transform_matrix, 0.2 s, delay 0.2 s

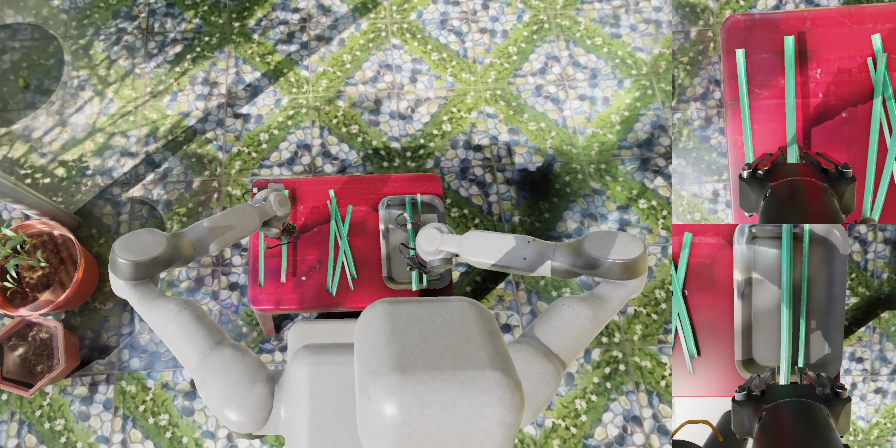R 320 -171 88, -1 0 -100, 4 -100 0, 28. L 429 221 42, 0 0 -100, -2 -100 0, 14. Camera 47 56 1433, 29 0 -96, -2 -100 -1
right matrix: 0.999 0.045 -0.006 0.320 0.045 -0.999 -0.001 -0.171 -0.006 0.000 -1.000 0.088; gripper: 0.028
left matrix: 1.000 -0.020 0.003 0.429 -0.020 -1.000 -0.003 0.221 0.003 0.003 -1.000 0.042; gripper: 0.014

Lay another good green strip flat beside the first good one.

right matrix: 0.999 0.045 -0.006 0.320 0.045 -0.999 -0.001 -0.171 -0.006 0.001 -1.000 0.088
left matrix: 1.000 -0.005 -0.002 0.425 -0.005 -1.000 0.004 0.257 -0.002 -0.004 -1.000 0.036; gripper: 0.006
